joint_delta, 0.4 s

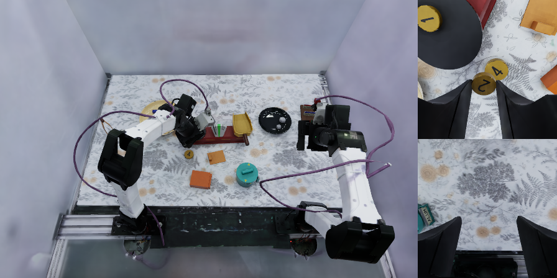R joints -7 60 58 -54 -4 -4, 244 -323 191, 57 0 -82, -2 -100 -1, 72. L joints -27 104 75 -44 11 34, 324 123 73, 16 -30 -94, -89 -46 -1, 31. Camera -174 26 968, 50 1 -87, -1 -100 -2

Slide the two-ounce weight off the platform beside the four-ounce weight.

R500500500500500500499 L500481436509563678470
